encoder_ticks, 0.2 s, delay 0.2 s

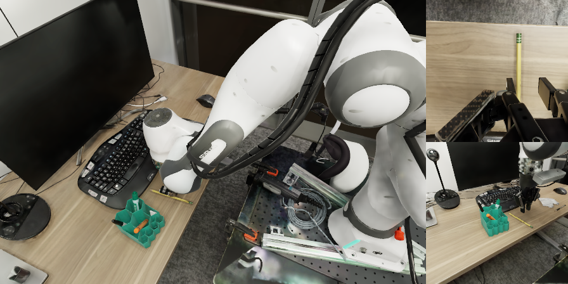R joints 22 28 -9 -121 5 148 3, 558 135 82, -1 -1 -100, -13 99 -1, 34. Camera 257 453 831, 29 -57 -77, -89 -45 0
2304,2367,1949,672,2109,3735,2081,34

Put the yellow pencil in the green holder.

2291,2418,1969,641,2125,3829,2056,34
